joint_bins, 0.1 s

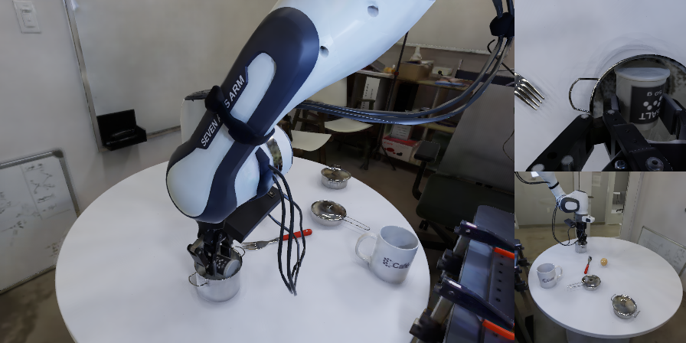R joints 46 54 -24 -105 36 149 -7, 569 218 61, -2 -3 -100, -11 99 -3, 42. Camera 245 531 513, 54 -70 -47, -78 -63 5

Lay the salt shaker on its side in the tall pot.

128 129 129 128 128 129 128 3
